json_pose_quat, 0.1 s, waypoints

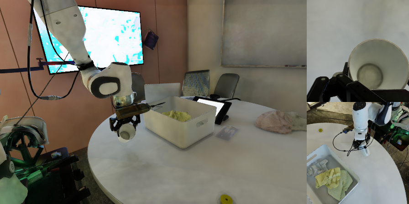R 459 101 105, 2 14 -99, -100 7 -1, 82. Camera 225 -549 473, 50 81 -30, 84 -54 -6
{"arm": {"position": [0.459, 0.101, 0.105], "rotation": [0.056, -0.680, 0.730, 0.042], "gripper": 0.082}}

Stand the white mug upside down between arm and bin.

{"arm": {"position": [0.458, 0.090, 0.110], "rotation": [0.140, -0.676, 0.715, 0.110], "gripper": 0.041}}
